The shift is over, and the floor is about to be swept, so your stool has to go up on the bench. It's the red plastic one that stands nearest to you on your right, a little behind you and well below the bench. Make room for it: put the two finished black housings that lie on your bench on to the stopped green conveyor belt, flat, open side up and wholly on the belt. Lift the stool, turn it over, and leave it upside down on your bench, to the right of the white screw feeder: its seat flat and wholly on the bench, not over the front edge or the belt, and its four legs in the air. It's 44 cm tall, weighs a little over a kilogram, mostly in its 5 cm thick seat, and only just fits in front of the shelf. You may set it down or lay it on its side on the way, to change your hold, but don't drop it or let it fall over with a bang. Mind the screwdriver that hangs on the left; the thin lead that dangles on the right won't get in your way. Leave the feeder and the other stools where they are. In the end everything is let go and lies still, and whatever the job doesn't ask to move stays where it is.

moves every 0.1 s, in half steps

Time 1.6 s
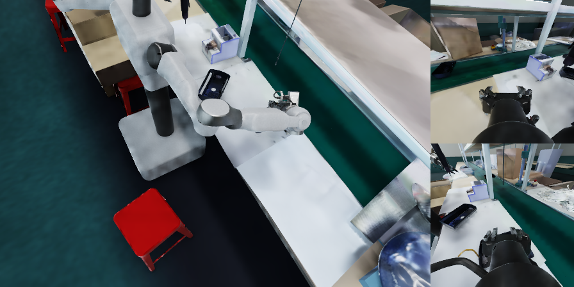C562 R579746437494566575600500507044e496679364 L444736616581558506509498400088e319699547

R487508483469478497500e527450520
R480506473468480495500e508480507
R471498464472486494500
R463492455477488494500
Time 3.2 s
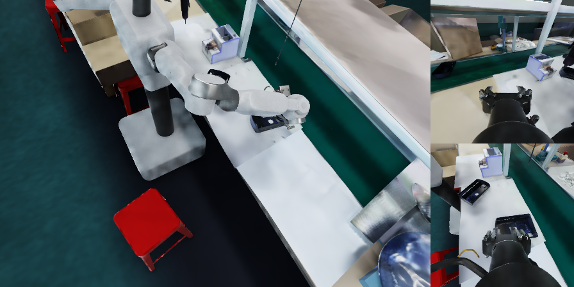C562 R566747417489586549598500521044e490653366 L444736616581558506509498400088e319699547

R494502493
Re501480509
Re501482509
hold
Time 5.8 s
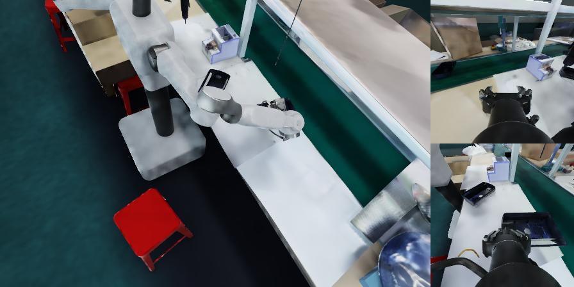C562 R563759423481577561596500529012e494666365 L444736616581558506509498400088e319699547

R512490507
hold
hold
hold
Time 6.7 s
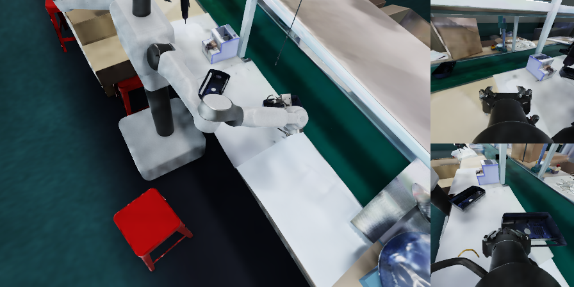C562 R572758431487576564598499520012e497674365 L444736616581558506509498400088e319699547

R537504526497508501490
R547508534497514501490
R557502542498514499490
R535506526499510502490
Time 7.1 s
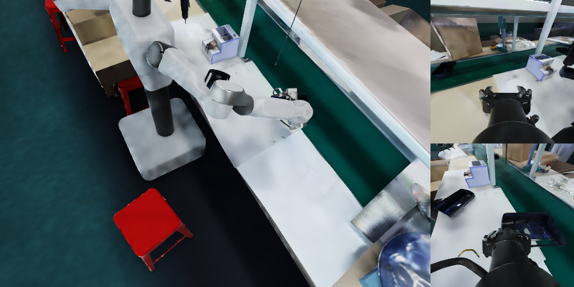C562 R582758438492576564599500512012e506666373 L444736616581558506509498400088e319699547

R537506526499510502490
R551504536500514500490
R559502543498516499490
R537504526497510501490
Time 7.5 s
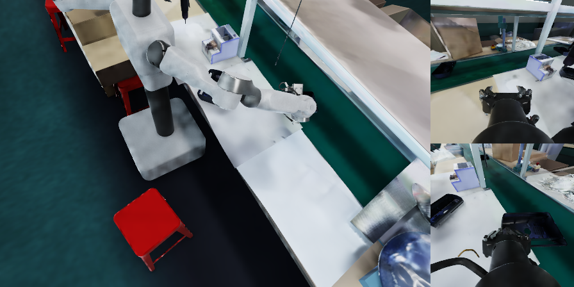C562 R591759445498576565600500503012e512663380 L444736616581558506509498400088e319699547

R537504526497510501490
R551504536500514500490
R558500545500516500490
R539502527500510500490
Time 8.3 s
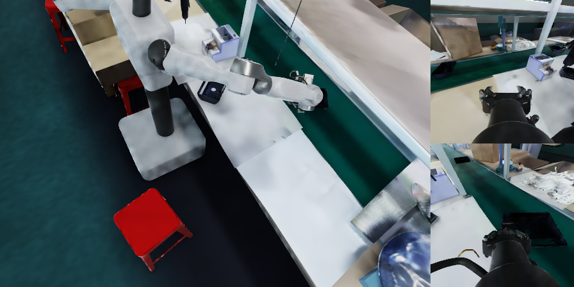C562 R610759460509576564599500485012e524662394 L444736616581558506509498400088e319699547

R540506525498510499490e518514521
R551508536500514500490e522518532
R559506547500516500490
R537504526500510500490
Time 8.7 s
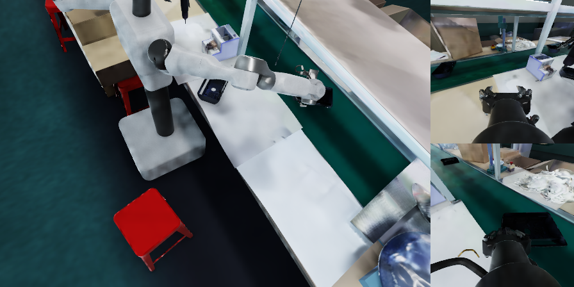C562 R619761467515577563597500477012e528665401 L444736616581558506509498400088e319699547

R531526515500506500490
R536548517500508500490
R527542519
R515536505
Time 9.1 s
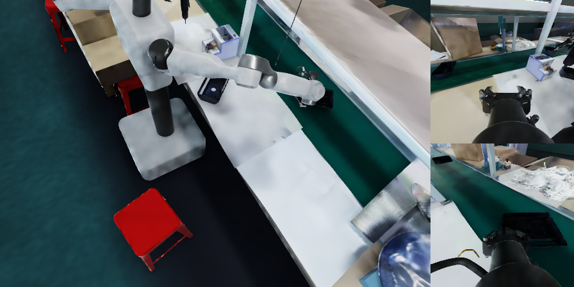C562 R624767471517577562596501473012e532669407 L444736616581558506509498400088e319699547

R509538499
R503530499500500500532
R502508501500500500532
R502498501500500500527
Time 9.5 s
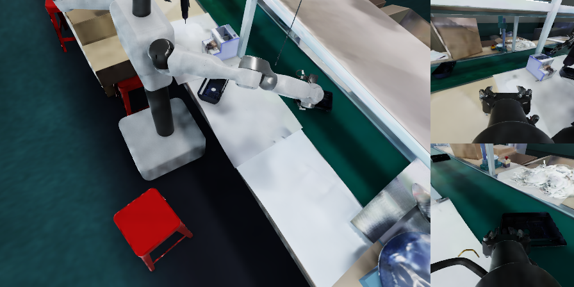C562 R625772470517576562596500473038e533673408 L444736616581558506509498400088e319699547

R500500500500500500509
hold
hold
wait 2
R495472485
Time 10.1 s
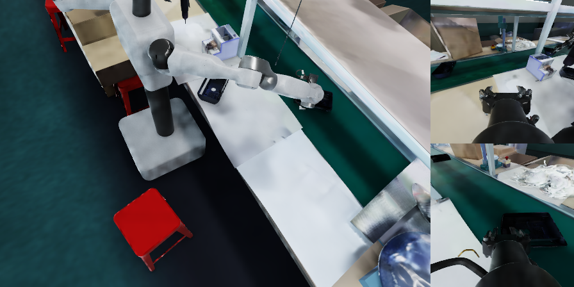C562 R625771470517576562596500473043e532672407 L444736616581558506509498400088e319699547

R491444471
R487428453
R482432444
R488460464
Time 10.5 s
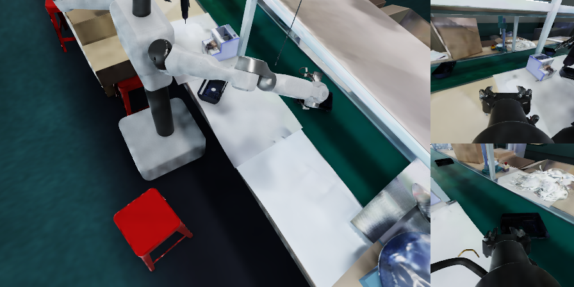C562 R623758461518576562596500472043e528666400 L444736616581558506509498400088e319699547

R495488492
R492504504
R496504499
R498504499
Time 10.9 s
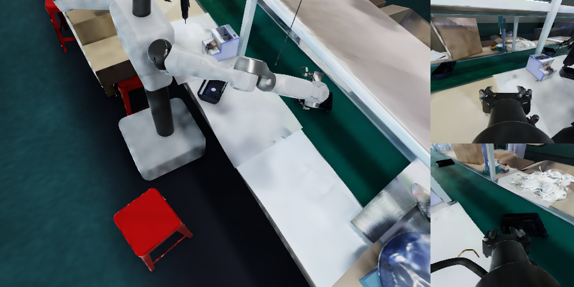C562 R622758461518576562596500473043e527665399 L444736616581558506509498400088e319699547

hold
Re498506493
Re496506492
hold
hold
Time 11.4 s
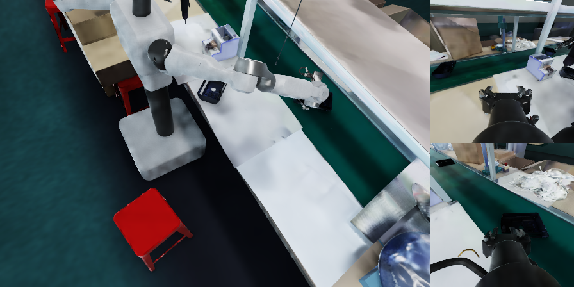C562 R622758461517576562596500473043e527666398 L444736616581558506509498400088e319699547

hold
R470496502503490499500
R438494505503480499500
R442496508504482499500
R439494514504480499500
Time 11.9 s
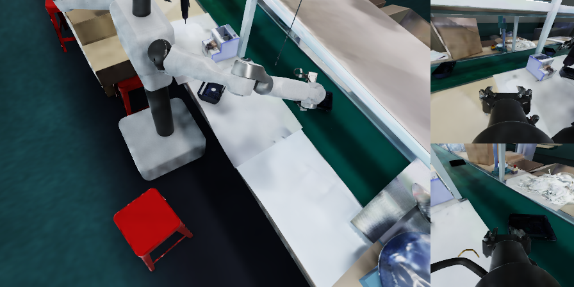C562 R613757461511575565599500484043e524664393 L444736616581558506509498400088e319699547

R431496513504476499500
R424494515504474499500
R454496511502484501500
R455496513504486501500
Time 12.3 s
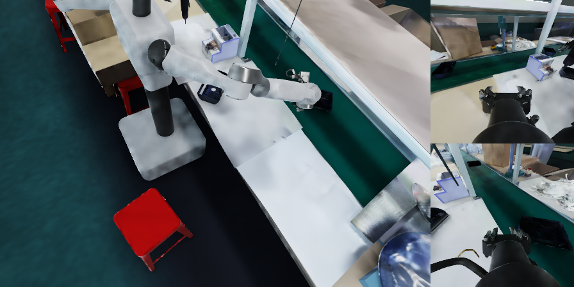C562 R601756463501574568600500498043e521664389 L444736616581558506509498400088e319699547

R439494516504478499500
R425494517504474499500
R427492520502474501500
R426494522502474501500
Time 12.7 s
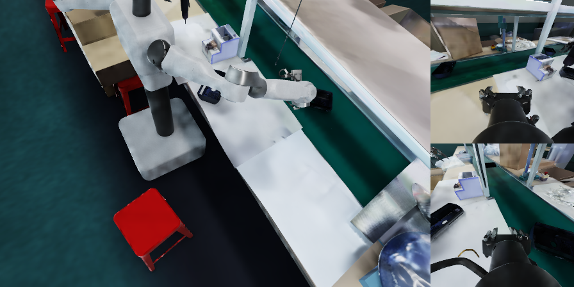C562 R587755467490572568599500515043e518663386 L444736616581558506509498400088e319699547

R427494524504474499500e487506483
R425494524504474501500e489508483
R426492526502474501500
R430492528502474501500
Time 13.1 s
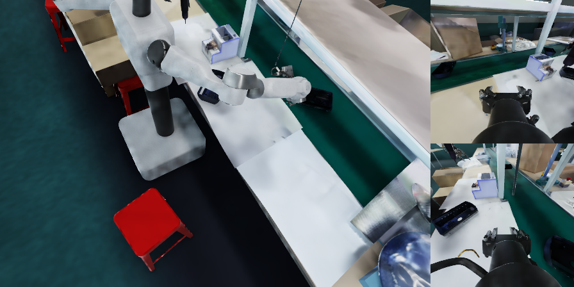C562 R573755471477571566595501532043e517664384 L444736616581558506509498400088e319699547

R430490528503474499500
R430492528503474499500
R430492530502474501500
R431494530502472501500
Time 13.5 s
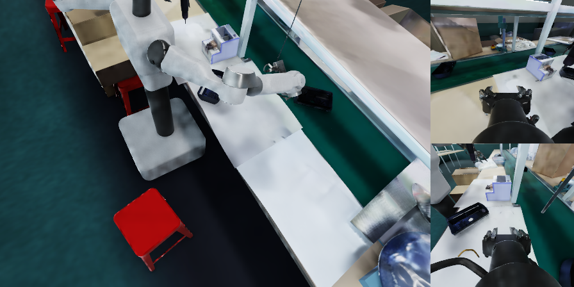C562 R559754476465570562587501549043e517663384 L444736616581558506509498400088e319699547

R431492532502472501500
R436494530500474500500
R433496531500472500500
R432494535500472500500
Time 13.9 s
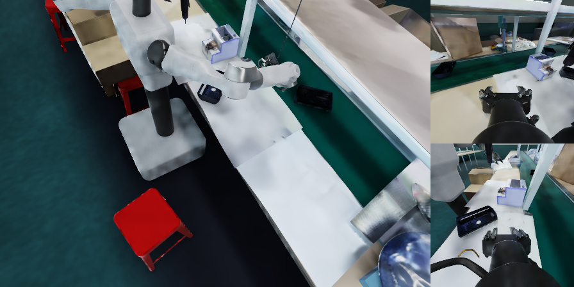C562 R546752482454570555577501564043e519660388 L444736616581558506509498400088e319699547

R435496532500474500500
R436498534502474501500
R438498535502472501500
R443498533500474500500
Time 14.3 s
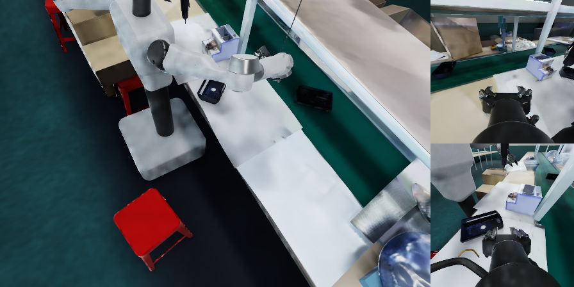C562 R534752488445570546564500577043e522658394 L444736616581558506509498400088e319699547

R465498519500484500500
R473498516500488500500
R472500518500488500500e509482529
R472498519501486498500e510480531
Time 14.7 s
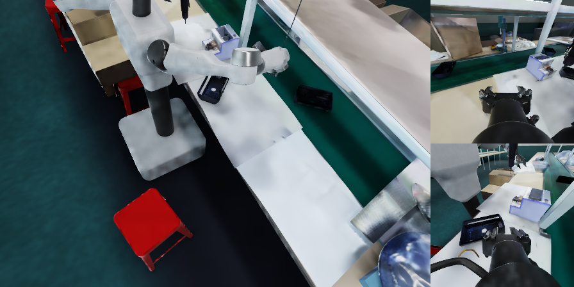C562 R528752492441570540557501582043e525656399 L444736616581558506509498400088e319699547

R478500513501490498500
R483498511500492500500
R486498510500492500500
R488498510500494500500
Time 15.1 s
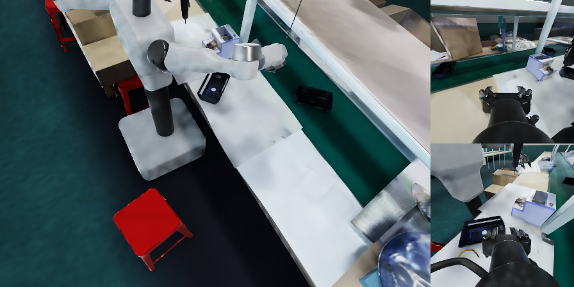C562 R525751494439570537552501585043e526654403 L444736616581558506509498400088e319699547

R488500509500494500500
R488500509
R488500509502494501500
R491498507
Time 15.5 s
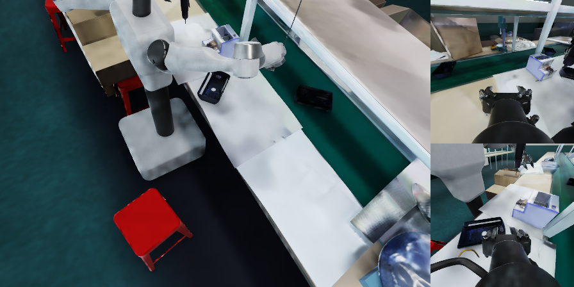C562 R523751495437569535550501587043e526654404 L444736616581558506509498400088e319699547

R494498504e501492509
Re500490506
hold
hold
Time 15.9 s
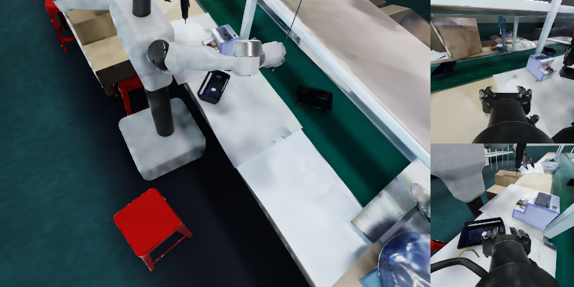C562 R523751495437569535549501587043e527653407 L444736616581558506509498400088e319699547

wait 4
R493528508501486498500
R484556513501472498500
R488546510498480499500
R486544510498492499500
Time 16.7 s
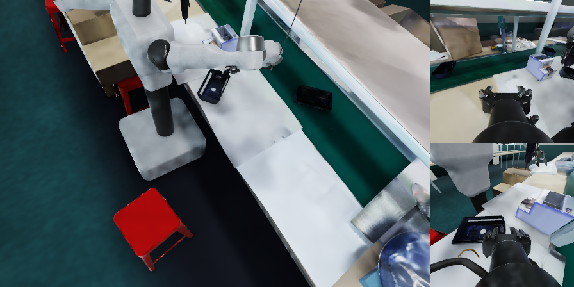C562 R520759498434570527537500593043e531656414 L444736616581558506509498400088e319699547

R476552514501494498500e515536512
R475540506e512536502
R476528506
R479532510
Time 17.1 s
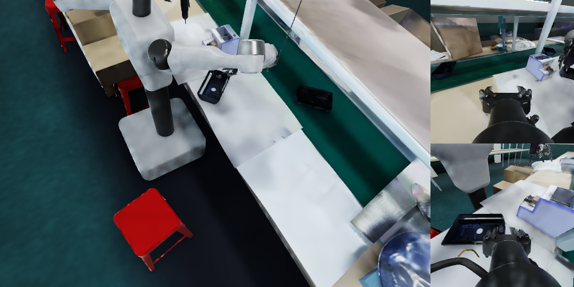C562 R516767500434570526535499594043e533660415 L444736616581558506509498400088e319699547

R482524504499500502460
R492508499499500502460e503512497
R501502498499500502468e500508494
R501502498500500500487
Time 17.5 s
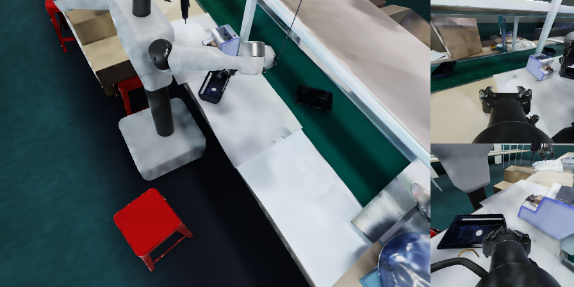C562 R514769500433570525535499594012e534662416 L444736616581558506509498400088e319699547

R501502498498500499489
R501502498498502499489
R501502498498502499489
R503482499
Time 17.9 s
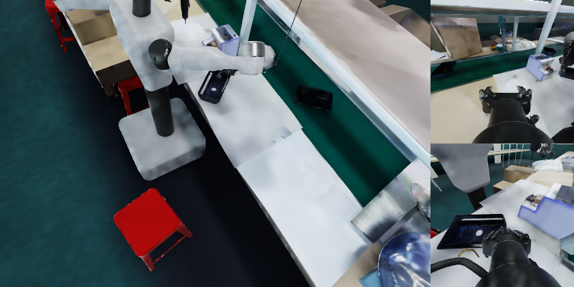C562 R514769500433570525535499594012e533662416 L444736616581558506509498400088e319699547

R503462499
R515444499
R527442497
R523464500e496500488
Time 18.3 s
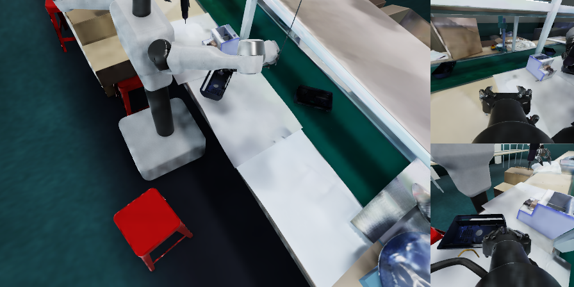C562 R517760499433570525535501594012e532659413 L444736616581558506509498400088e319699547

R511486504e499506491
hold
hold
hold
R531500503502514501490
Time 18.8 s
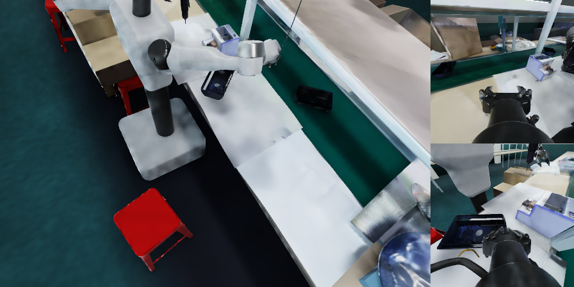C562 R519758499434570526537500593012e531659412 L444736616581558506509498400088e319699547

R562500506502530501490
R552502502500526500490
R550502503500524500490
R563500508500530500490
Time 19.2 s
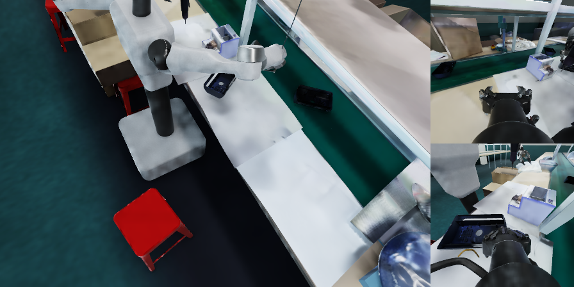C562 R530759500440570539554499584012e530661408 L444736616581558506509498400088e319699547

R552502502500524500490
R551500501500524500490
R564500506499532502490
R552502502500524500490
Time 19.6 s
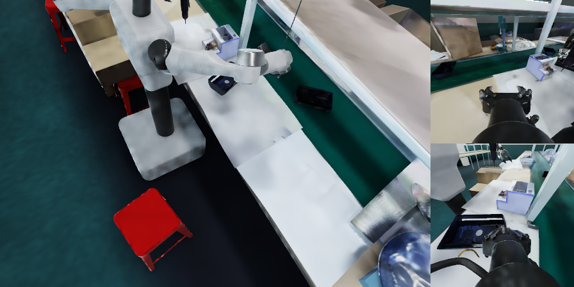C562 R540759501447570548567500574012e529662405 L444736616581558506509498400088e319699547

R551502501500524500490
R563502504500532500490
R551502501500524500490
R548500503500524500490
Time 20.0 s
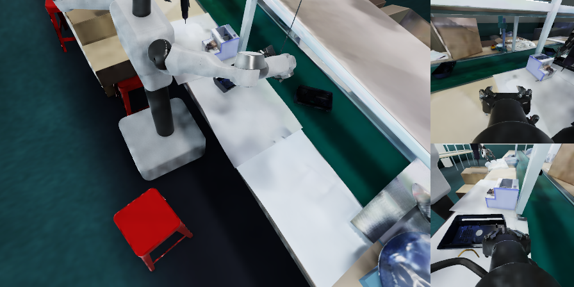C562 R552759502458570558581500559012e528663402 L444736616581558506509498400088e319699547

R564500506500532500490
R549500501500524500490
R551500501500524500490
R564500504502532501490
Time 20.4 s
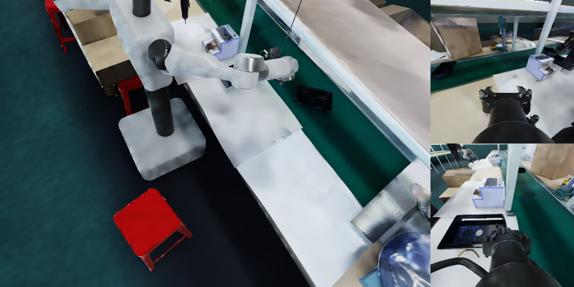C562 R563759503470570565591500542012e528663400 L444736616581558506509498400088e319699547

R551500501500524500490
R549502501500524500490
R562502506500530500490
R549500501500522500490
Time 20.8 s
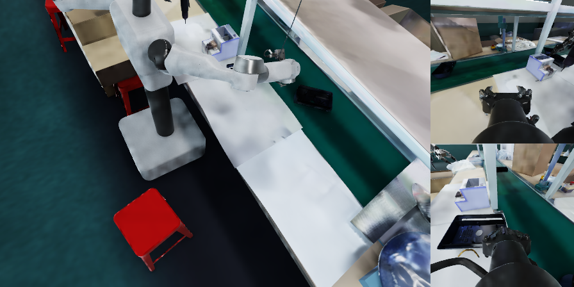C562 R574759503482570569597500525012e527664399 L444736616581558506509498400088e319699547

R548500503500524500490
R564500504502532501490
R546500502502522501490e499514491
R548500503500522500490
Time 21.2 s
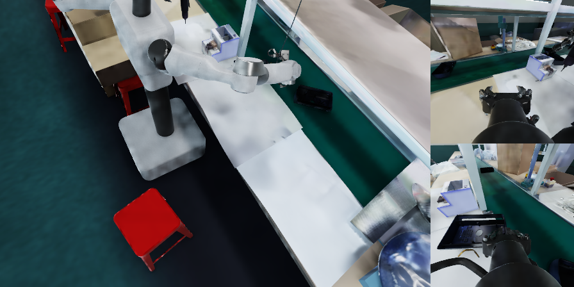C562 R585760504495570572600500507012e527665398 L444736616581558506509498400088e319699547

R564500506500532500490
R547498505500524500490
R545500504500522500490
R564500506500530500490
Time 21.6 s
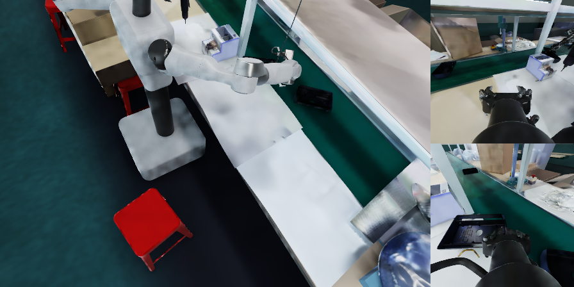C562 R596760504509570571599501487012e527666399 L444736616581558506509498400088e319699547

R547500505501522498490
R547500506501522498490
R562502506502532501490
R545502506502522501490
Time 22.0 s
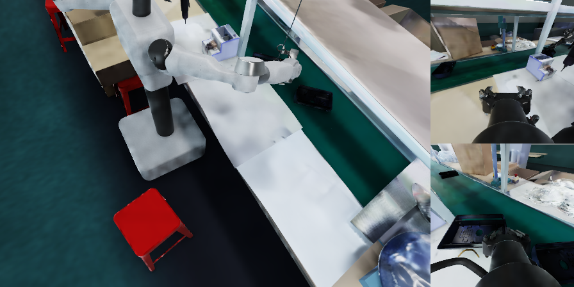C562 R606760505522570569595500470012e529667400 L444736616581558506509498400088e319699547

R547502505500522500490
R564504504500530500490
R549500507500522500490
R547504505500522500490
